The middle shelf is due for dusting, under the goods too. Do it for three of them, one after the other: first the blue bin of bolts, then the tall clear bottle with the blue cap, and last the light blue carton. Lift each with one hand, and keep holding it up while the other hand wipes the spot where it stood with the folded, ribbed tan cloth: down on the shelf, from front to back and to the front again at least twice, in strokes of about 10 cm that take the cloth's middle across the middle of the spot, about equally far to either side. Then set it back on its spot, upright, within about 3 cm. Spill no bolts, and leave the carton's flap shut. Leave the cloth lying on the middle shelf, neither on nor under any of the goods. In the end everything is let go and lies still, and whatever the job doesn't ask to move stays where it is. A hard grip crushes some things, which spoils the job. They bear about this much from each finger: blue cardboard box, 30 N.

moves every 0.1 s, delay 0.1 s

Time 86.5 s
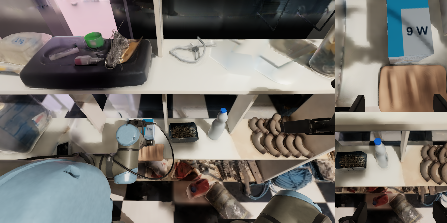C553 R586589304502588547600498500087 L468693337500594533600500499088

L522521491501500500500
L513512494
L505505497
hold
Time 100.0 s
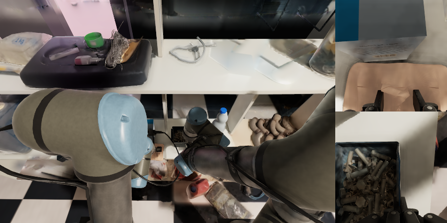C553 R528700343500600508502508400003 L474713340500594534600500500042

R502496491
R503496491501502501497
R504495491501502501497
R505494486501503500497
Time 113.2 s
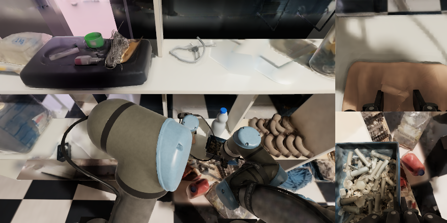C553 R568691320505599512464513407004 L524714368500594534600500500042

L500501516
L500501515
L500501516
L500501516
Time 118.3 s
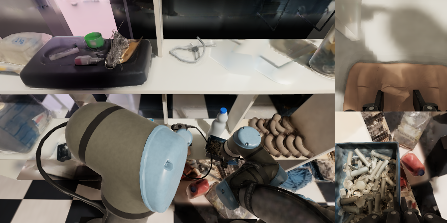C553 R568691320505599512464513407004 L508713345500594533600500500042

L458496475
L481498488
L496499497
hold
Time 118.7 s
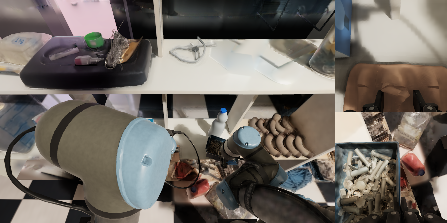C553 R568691320505599512464513407004 L498712338500594533600500500042

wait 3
L486501502
L455502502
L428503499501500500490
L435501495
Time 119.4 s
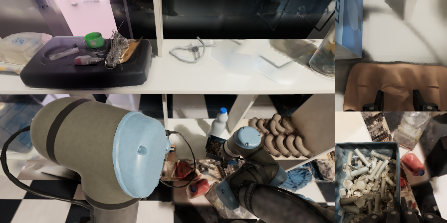C553 R568691320505599512464513407004 L485713339500594533600500500042

L466500496
L491500499
hold
hold
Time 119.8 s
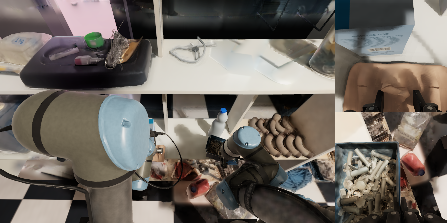C553 R568691320505599511464513407004 L476713338500594534600500500042

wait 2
R494500501500499500496
R489501503500498500496
R484502505500496500496
R488502504
R487501504500497500496
R486501504500497500496
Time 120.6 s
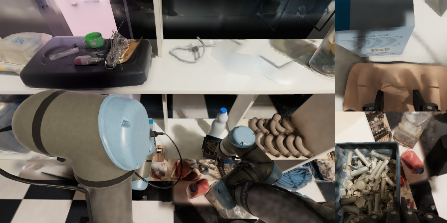C553 R564692321505599511468512406004 L476713338500594534600500500042

R483502506500496500496
R484502505500496501496
R483502506500496501496
R483501505500496501496
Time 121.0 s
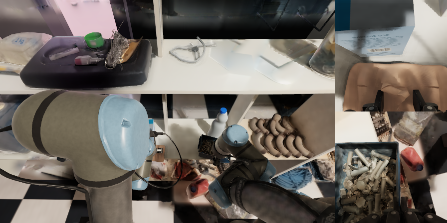C553 R558693322504599511472512405004 L476713338500594534600500500042

R486501505501497500496
R487501504501497500496
R486502505501497500496
R483502505500496500496
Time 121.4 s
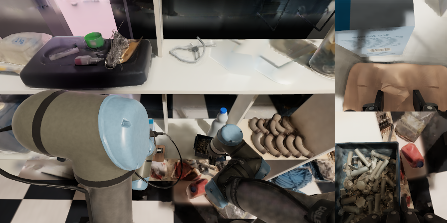C553 R553694324503599512476512404004 L476713338500594534600500500042

R482502506500496500496
R483501505500496500496
R483502505500496500496
R483501505500496500496
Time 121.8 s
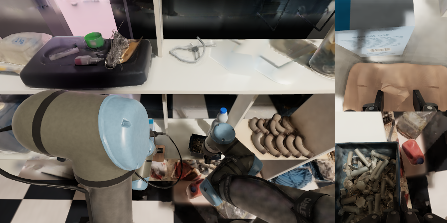C553 R548694325503599512481512403004 L476713338500594534600500500042

R483502506500496500496
R484502506500496500496
R484503506500496500496
R483502507500495501496
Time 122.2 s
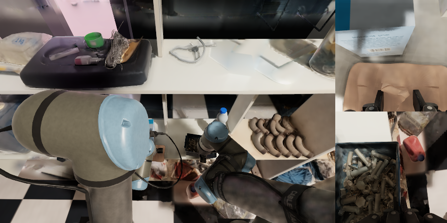C553 R542695327503599511485512402004 L476713338500594534600500500042

R483502507501495501496
R483502507501496501496
R484502507500496500496
R486502510500496500496
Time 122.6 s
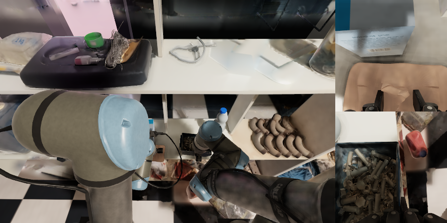C553 R536696330501599512490512401004 L476713338500594534600500500042

R488502512500496500496
R489503513500497500496
R489502514500497500496
R490503513500497500496
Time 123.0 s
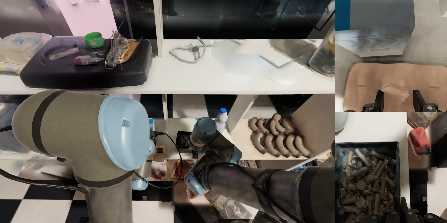C553 R532697334501599512495512401004 L476713338500594534600500500042

R491503513500496500496
R491503513500496500496
R492502514501497500496
R493502515501498500496
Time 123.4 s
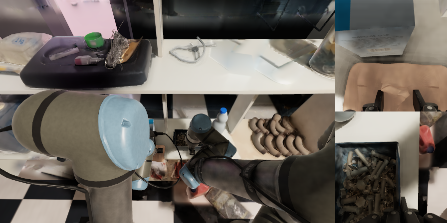C553 R529698339501599512499512401004 L476713338500594534600500500042

R495502516500498500496
R495502517500497501496
R495502516
R495502516500497500496
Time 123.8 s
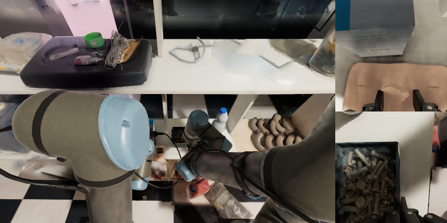C553 R528699344500599512502512401004 L476713338500594534600500500042

R495501513
R497503512500498500496
R496502514500498500496
R495502517
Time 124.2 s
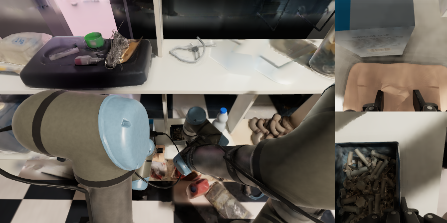C553 R526700349500599512504512401004 L476713338500594534600500500042

R496501512500498500496
R498507507498499500496
R499512504496499500496
R498513505496500500496
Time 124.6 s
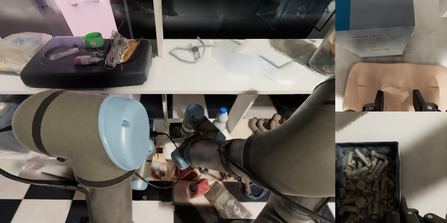C553 R525702353500600510506510401004 L476713338500594534600500500042

R499509503
R499505502499500501496
R500503500499500500526
R500501500499500500526
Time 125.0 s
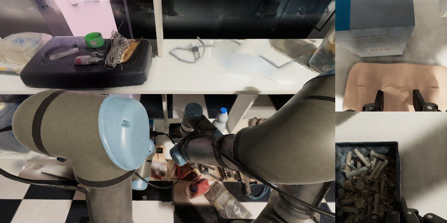C553 R525705353499600507506507400003 L476713338500594534600500500042

R500500500500500500526
R499500500500500500515
hold
hold
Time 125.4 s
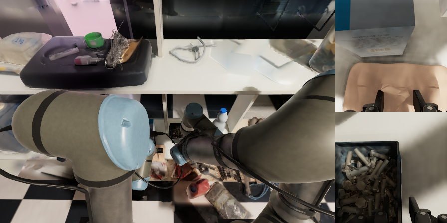C553 R525705353500600507506507400029 L476713338500594534600500500042

hold
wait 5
R500490500
R500479500
R500465499
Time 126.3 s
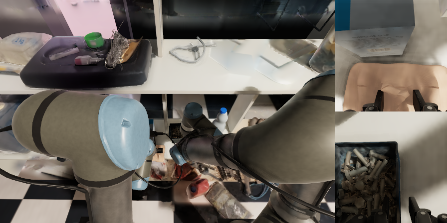C553 R525702353500600507506507400030 L476713338500594534600500500042

R500460498
R500460488500500501540
R499464480500500501540
R499471474500500500540
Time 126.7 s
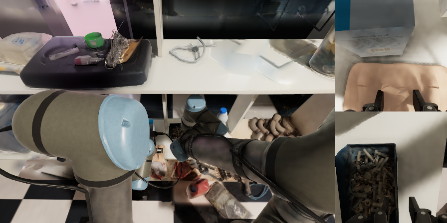C553 R525688350500600507506507400042 L476713338500594534600500500042

R499476475500500500540
R500487484500500500532
R501494493500500500519
R501500499500500500506
